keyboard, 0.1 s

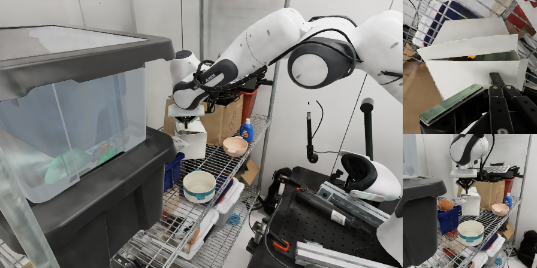R -68 479 926, 0 95 32, -100 1 -5, 0. Camera 650, 0 49 87, 100 0 0

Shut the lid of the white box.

-
